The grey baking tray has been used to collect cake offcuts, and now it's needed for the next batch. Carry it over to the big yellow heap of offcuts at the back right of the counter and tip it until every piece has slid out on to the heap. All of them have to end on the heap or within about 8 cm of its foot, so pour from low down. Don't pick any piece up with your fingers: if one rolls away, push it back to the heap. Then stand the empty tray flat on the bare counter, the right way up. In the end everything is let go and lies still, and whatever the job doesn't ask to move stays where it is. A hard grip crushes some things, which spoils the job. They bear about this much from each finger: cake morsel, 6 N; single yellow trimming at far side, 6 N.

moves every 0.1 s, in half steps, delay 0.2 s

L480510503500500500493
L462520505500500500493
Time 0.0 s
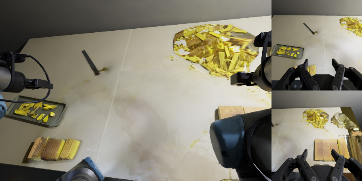C553 R560631335506587548599502484088 L373632364509588546599498485087

L426540510500504500486
L408552512502508500492
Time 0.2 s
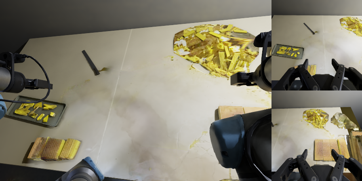C553 R560631335506587548599502484088 L370634365508588546599499485081

L384564516504514501486
L381568517504520501492
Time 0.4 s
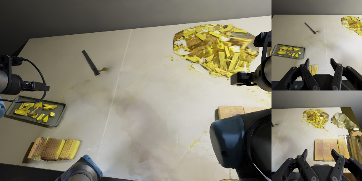C553 R560631335506587548599502484088 L361638366510588546598499483074

L375572518504528501485
L377574518506532501492
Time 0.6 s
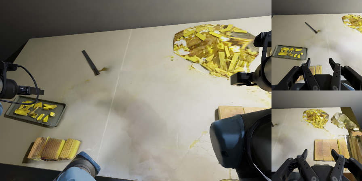C553 R560631335506587548599502484088 L351644367512587547597499477066

L379574517508540500485
L383572518509544502492
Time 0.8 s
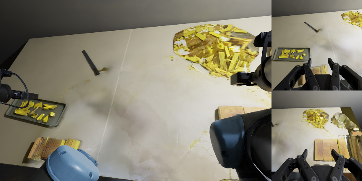C553 R560631335506587548599502484088 L339651369516587547594500467059

L391568517509546502486
L399564517511546501492
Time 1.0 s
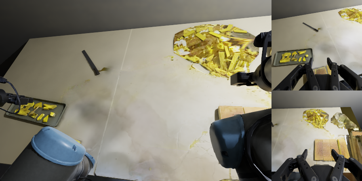C553 R560631335506587548599502484088 L328658371523585547589501454051

L409560514511546501486
L415558515511546501492
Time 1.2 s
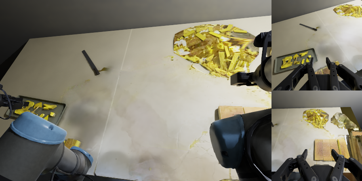C553 R560631335506587548599502484088 L321662372527585546583503445048

L421556513509546502486
L425554514511546501492
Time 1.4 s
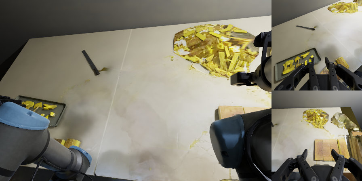C553 R560631335506587548599502484088 L311669373535583544572506430037

L427554512511548501486
L431554511511546501492
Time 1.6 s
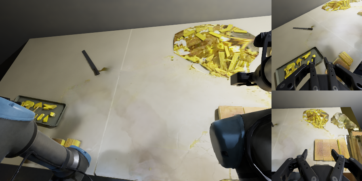C553 R560631335506587548599502484088 L304674375541582540560509421030

L433554510509546502488
L435554512509546502495
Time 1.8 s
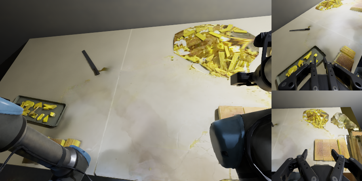C553 R560631335506587548599502484088 L297679376547580537547512413023

L437554513509548502500
L439556513509548502500
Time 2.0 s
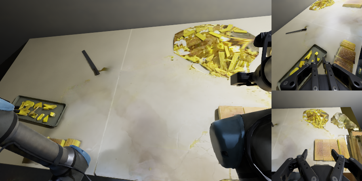C553 R560631335506587548599502484088 L291684377551580532534515407018

L439558513509546502500
L439560513509546502500
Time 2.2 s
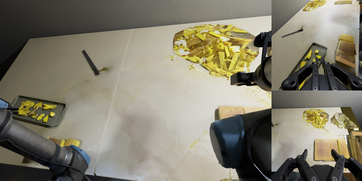C553 R560631335506587548599502484088 L286689378555579526519518404017

L438564515510546500500
L438570517510548500500
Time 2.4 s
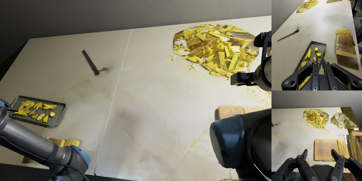C553 R560631335506587548599502484088 L280694379558579520505521402017

L433584521509546502500
L430596523509542502500
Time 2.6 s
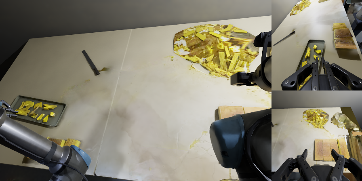C553 R560631335506587548599502484088 L274700380561578514490524403017

L438598524504526501500
L450590523502512500500
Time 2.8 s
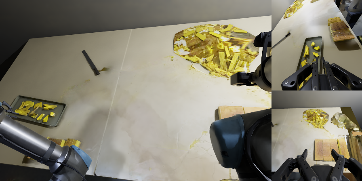C553 R560631335506587548599502484088 L268709383561579507477526406017

L471566517
L481550513
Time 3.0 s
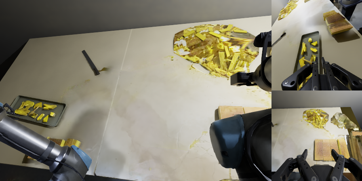C553 R560631335506587548599502484088 L263717385561579505472527408017

L492524508
L497512505
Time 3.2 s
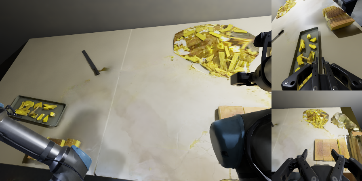C553 R560631335506587548599502484088 L261722386561579505472527408017

hold
hold
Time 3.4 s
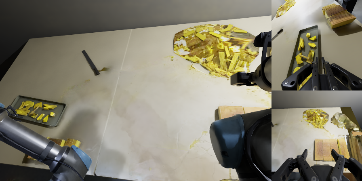C553 R560631335506587548599502484088 L260723386561579505472527408017

hold
hold
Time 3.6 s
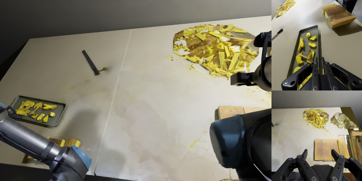C553 R560631335506587548599502484088 L260723386561579505472527408017

L507510502
L511520503
L512532507
L508538508
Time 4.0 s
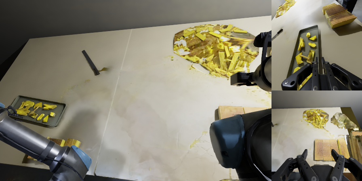C553 R560631335506587548599502484088 L261725387561579504472527408017

L506534509
L503524505
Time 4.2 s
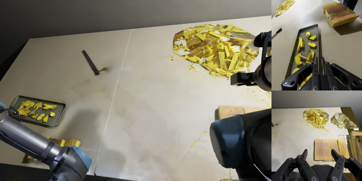C553 R560631335506587548599502484088 L262728387561579505472527408017

L503512503
L500508502
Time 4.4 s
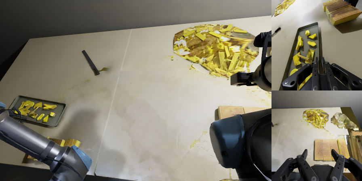C553 R560631335506587548599502484088 L262730388561579505472527408017

L502504501
hold
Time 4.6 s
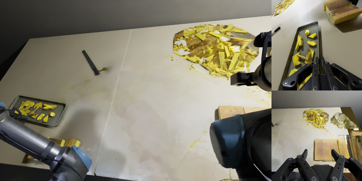C553 R560631335506587548599502484088 L262731388561579504472527408017

hold
hold
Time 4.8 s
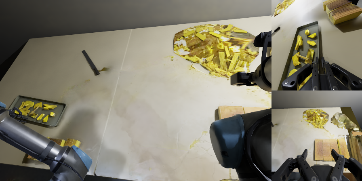C553 R560631335506587548599502484088 L263732388561579504472527408017

hold
L500502500
L500504502
L500506502
L500506502
L500504500
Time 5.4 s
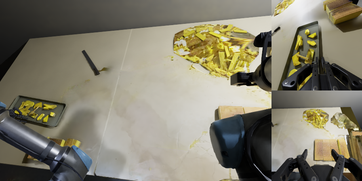C553 R560631335506587548599502484088 L263732388561579505472527408017

L500504500
L500506502
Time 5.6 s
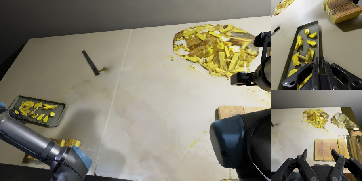C553 R560631335506587548599502484088 L263732388561579505472527408017

L500508502
L500506502
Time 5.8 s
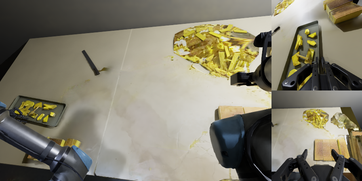C553 R560631335506587548599502484088 L263733389561579505472527408017

L500500500
hold
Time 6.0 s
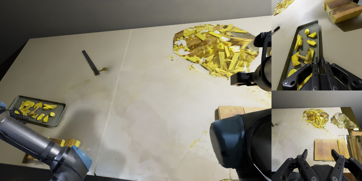C553 R560631335506587548599502484088 L263733389562579504472527408017

L500498500
L500496500
hold
L498498500500500500482
L498500500500500500482
L498500500500500500483
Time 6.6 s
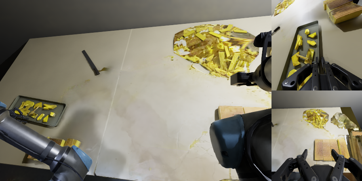C553 R560631335506587548599502484088 L263733389562579504472527408017

hold
L500502500500500500495
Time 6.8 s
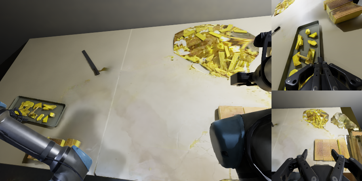C553 R560631335506587548599502484088 L263732389562579505472527408004

L500502500500500500495
hold
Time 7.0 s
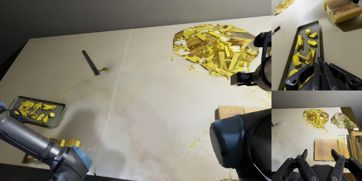C553 R560631335506587548599502484088 L263732389562579505472527408005

hold
L500488500
L502474500
L509444502
L514422507
L521430509
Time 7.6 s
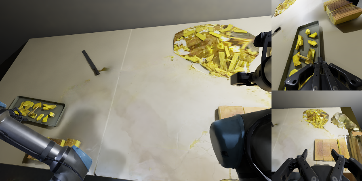C553 R560631335506587548599502484088 L263729388562578504472527408005

L523452509
L516478506
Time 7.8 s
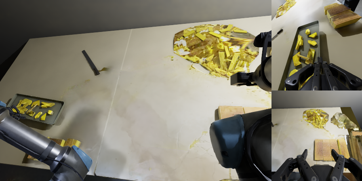C553 R560631335506587548599502484088 L265722389562579504472527408005

L507488502
L500496502
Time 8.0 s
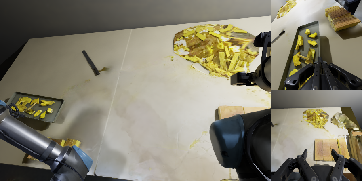C553 R560631335506587548599502484088 L266720390562579504472527408005

L500496502
L500496502
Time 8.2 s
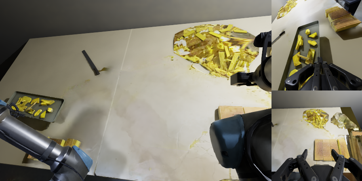C553 R560631335506587548599502484088 L267719390562579504472527408005

hold
hold
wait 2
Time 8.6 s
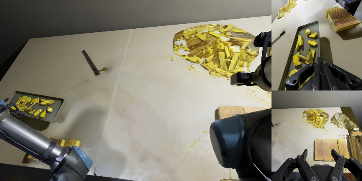C553 R560631335506587548599502484088 L267719390562579505472527408005

L519496502500498500495
L536494505500494500495
L577490512500486500495
L603488516500480500495
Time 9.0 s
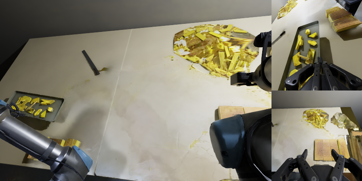C553 R560631335506587548599502484088 L270718390562579505473527408005

L634484518500474500495
L643484520500470502495
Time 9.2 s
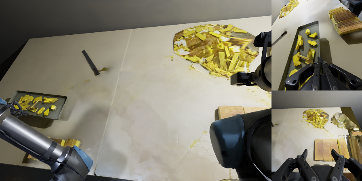C553 R560631335506587548599502484088 L279717392561579509479527406005

L649488521500464500495
L651490520500462500495
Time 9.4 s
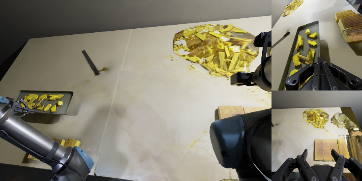C553 R560631335506587548599502484088 L292716393560579515488527405005

L649492521500460500495
L652492522500460500495
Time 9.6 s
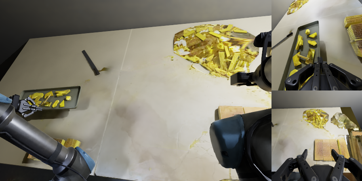C553 R560631335506587548599502484088 L306715395558579522500527404005

L650494523500456500495
L650494523500456500495
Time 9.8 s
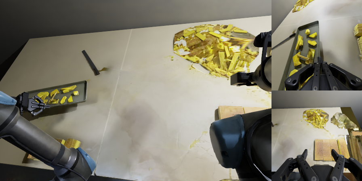C553 R560631335506587548599502484088 L320714397554579529512527404005

L649496521500454500495
L649498521500454500495
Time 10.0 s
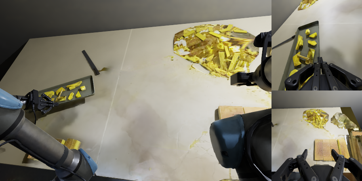C553 R560631335506587548599502484088 L334714399549579537526527407005

L649498521502452500495
L649498521500454500495
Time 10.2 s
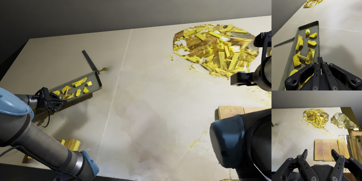C553 R560631335506587548599502484088 L344714401545579542536527411005

L649500521500454500495
L649502521500454500495
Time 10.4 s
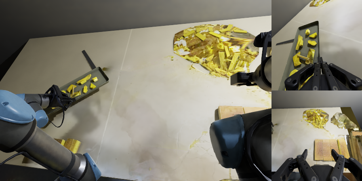C553 R560631335506587548599502484088 L362713403536579550552527419005

L649504521500452500495
L649506519500452500495
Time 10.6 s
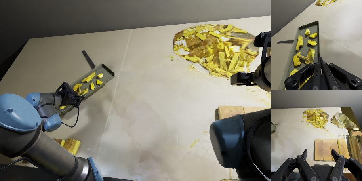C553 R560631335506587548599502484088 L376713406528579555564527428005

L649506521500454500495
L647506521500456502495
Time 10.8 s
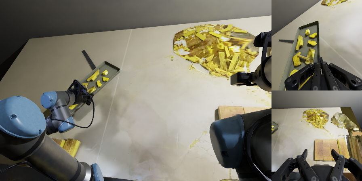C553 R560631335506587548599502484088 L386713407522579557572527436005

L647508521500458502495
L647510521500458502495
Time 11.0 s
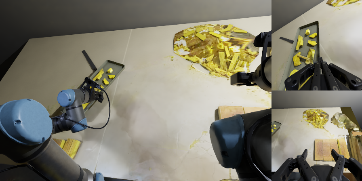C553 R560631335506587548599502484088 L403714409511579560582527450005

L649512521500460500495
L647514521500462500495
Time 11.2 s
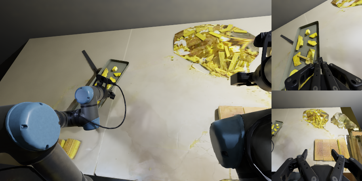C553 R560631335506587548599502484088 L417715411502579561588528461005

L645518520500466500495
L643522520500468502495
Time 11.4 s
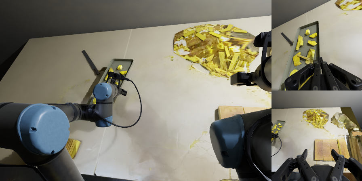C553 R560631335506587548599502484088 L431716413495579561592527472005

L630528517500472502495
L619532516502476501495
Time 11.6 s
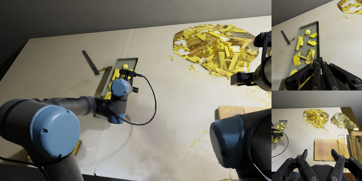C553 R560631335506587548599502484088 L444718415489579560594527482005

L592542512500486500495
L575550510500492500495
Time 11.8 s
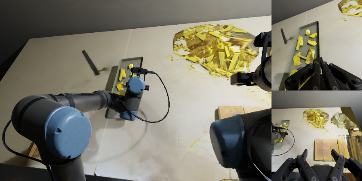C553 R560631335506587548599502484088 L456720416483579559595528490005

L541556506
L524554504
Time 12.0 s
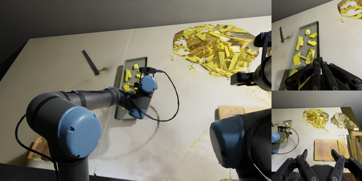C553 R560631335506587548599502484088 L463724417482579558596527492005

R496510516500500500491 L505542503
R491522531500500500491 L503530503
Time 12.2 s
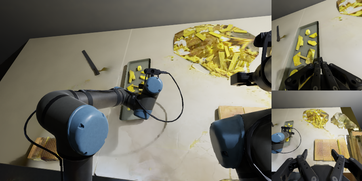C553 R560631335506587548599502484088 L466728417482579558596527493005

R484542560500500500483 L499516502
R477552576500500500491 L498508500
